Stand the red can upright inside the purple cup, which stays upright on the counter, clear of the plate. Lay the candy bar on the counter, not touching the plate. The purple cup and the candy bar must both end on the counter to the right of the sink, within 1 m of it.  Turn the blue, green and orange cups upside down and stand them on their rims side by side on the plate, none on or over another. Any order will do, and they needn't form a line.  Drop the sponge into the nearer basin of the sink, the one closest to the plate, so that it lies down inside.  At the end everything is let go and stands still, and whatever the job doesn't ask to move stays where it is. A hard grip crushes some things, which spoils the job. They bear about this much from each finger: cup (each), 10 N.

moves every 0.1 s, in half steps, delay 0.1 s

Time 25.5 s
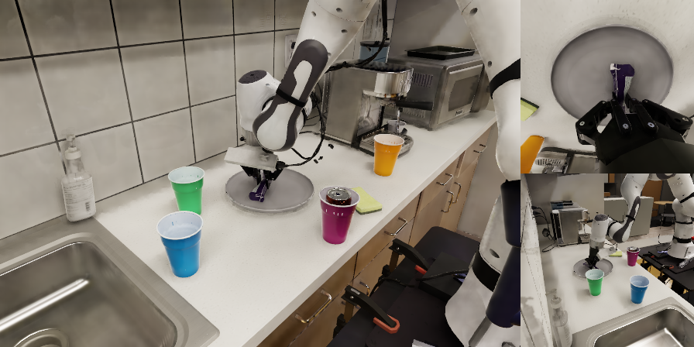C527 R503626478509596525406500533021e556485399

R501422496
R500384494
R500392489
R501414485
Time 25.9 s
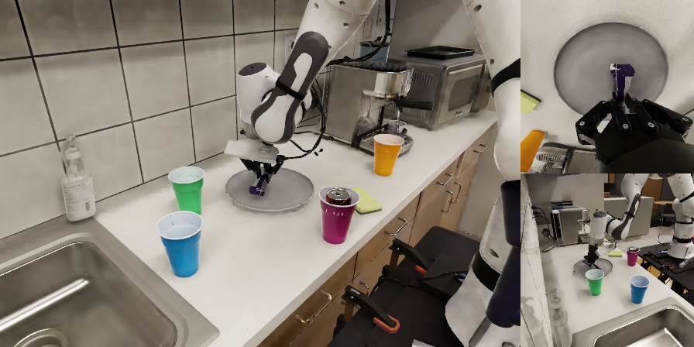C527 R503619479509596525405500533021e558483398

R504448478
R508474473
R510484474
R509484476
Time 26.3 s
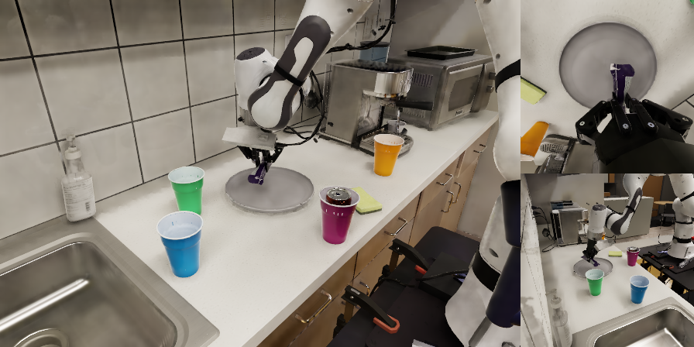C527 R502613480509596525405500533021e560479396

R505480481
R505480487
R503486493
R501494496
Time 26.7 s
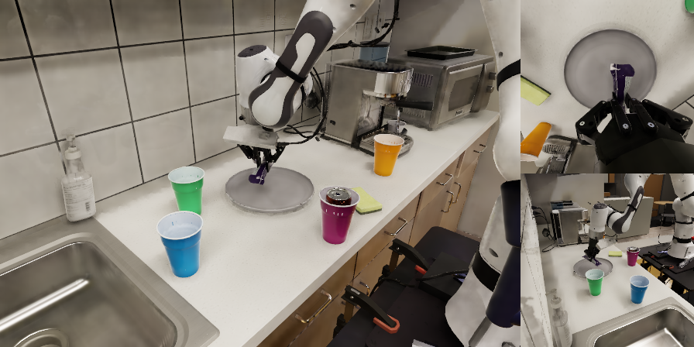C527 R503611477509597524406500533021e561477394

hold
R499504502
R499506504
R499504504
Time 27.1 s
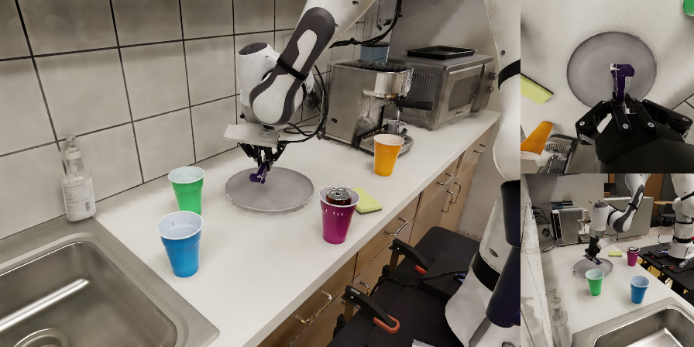C527 R504610477509597524406501533021e561476393

R496504505
R497504503
R497504503
R497504503
R497504503
R499506474501510503490
R502508443499518502490
R506510417500528504490
R504502427501524503490
R509492420503522503490
R516488418503522503490
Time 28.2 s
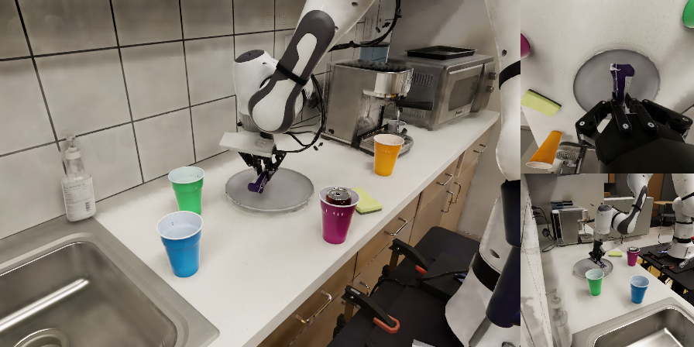C527 R503614467511597521409502541021e560475391

R520488407503524503490
R518486424503520503490
R517486421504518501490
R517488417506518502490
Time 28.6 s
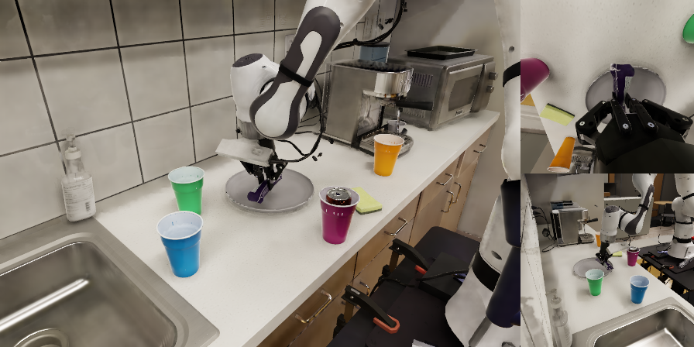C527 R505615456513597519413503549021e560472386

R518490406506520502490
R516490425506516502490
R516488423506514502490
R517488421507514503490
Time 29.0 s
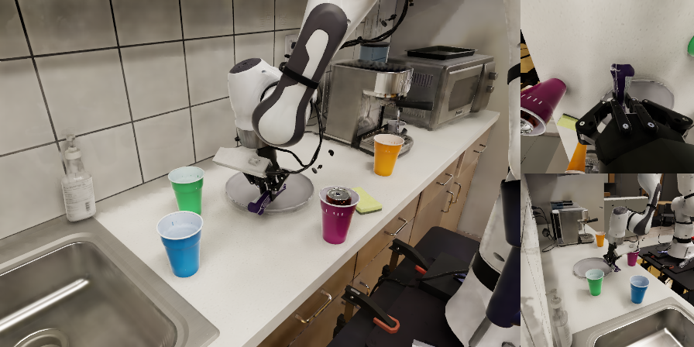C527 R506616443515597517416504555021e560469381

R518490413508514501490
R516488429509512504490
R515488427509512504490
R516486425509514504490
